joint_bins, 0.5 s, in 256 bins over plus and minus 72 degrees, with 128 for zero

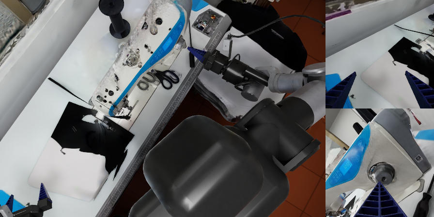R joints 7 -63 45 -87 -56 -55 -48, 352 -345 117, 97 25 0, 18 -67 -72, 0. L joints 22 41 40 -116 86 64 127, 339 414 202, 74 -33 -58, -37 -93 5, 103. Camera 137 -3 1114, 11 -10 -99, -68 -74 0

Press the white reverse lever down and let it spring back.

143 140 112 97 121 160 98 0 128 128 128 128 128 128 128 255
